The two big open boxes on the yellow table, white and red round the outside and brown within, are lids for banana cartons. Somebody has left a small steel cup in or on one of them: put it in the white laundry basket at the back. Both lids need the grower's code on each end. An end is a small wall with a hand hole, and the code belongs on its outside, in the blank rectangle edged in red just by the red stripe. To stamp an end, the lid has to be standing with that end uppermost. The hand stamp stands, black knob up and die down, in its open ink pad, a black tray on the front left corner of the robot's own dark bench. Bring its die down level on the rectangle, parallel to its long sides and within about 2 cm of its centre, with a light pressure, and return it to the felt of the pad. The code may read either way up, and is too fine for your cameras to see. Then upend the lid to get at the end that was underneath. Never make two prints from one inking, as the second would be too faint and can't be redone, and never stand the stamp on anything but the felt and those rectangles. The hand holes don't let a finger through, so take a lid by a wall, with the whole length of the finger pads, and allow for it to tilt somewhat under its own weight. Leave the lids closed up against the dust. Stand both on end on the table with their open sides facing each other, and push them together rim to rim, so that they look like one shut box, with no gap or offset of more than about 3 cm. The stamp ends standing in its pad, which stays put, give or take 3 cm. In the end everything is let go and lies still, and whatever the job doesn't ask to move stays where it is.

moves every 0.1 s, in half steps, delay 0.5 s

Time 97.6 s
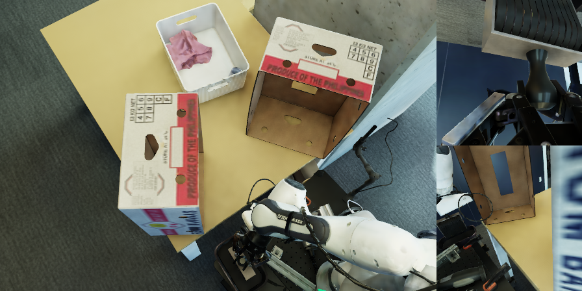C570 R521828263457567439582501443033e614699249

hold
hold
hold
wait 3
R502512499
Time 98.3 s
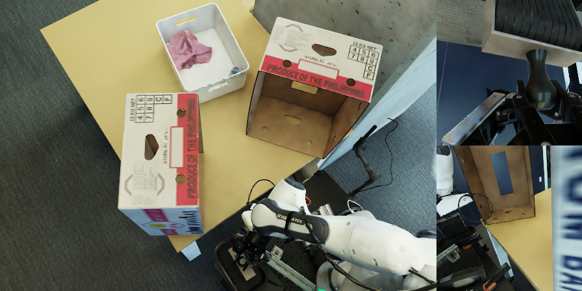C570 R521828263457566438582500443033e614699249

R502524499
R504542499
R506558498
R506562500
R506562504
R504552505
R500542506
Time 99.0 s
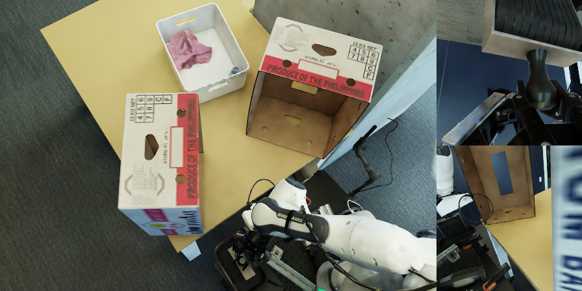C570 R520828263456566438582501443033e613699250

R498532507
R497524508
R498520507
R498520507
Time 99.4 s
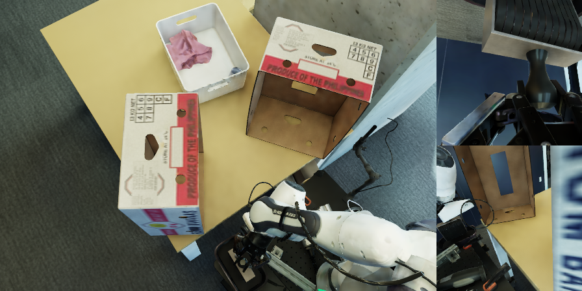C570 R521833262456564437582501443033e608699254

R500520504505500496532
R500520504505500496532
R499516503503500497532
R503516501503498497523
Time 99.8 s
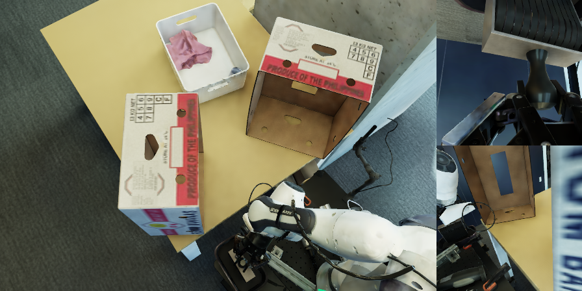C570 R521836262456564437582501443033e605699256

R504514499503498497513
R506512498
R504506499
hold
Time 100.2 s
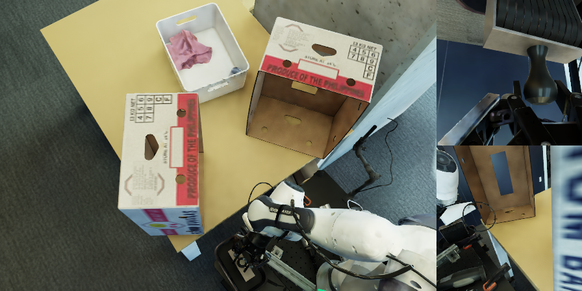C570 R521836263456565438582501443047e605699256

hold
hold
hold
hold
